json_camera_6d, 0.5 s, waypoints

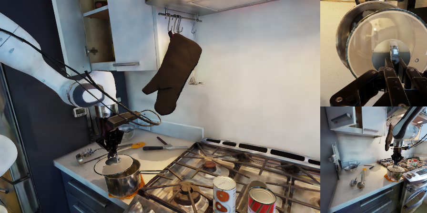R -199 198 816, 7 97 24, -58 23 -78, 13. Camera 568, -8 -96 -26
{"arm": {"position": [-0.199, 0.198, 0.816], "rotation": [0.808, 0.082, -0.583, -0.584, 0.232, -0.778], "gripper": 0.013}}

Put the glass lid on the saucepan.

{"arm": {"position": [-0.197, 0.198, 0.802], "rotation": [0.793, 0.094, -0.602, -0.604, 0.247, -0.758], "gripper": 0.000}}
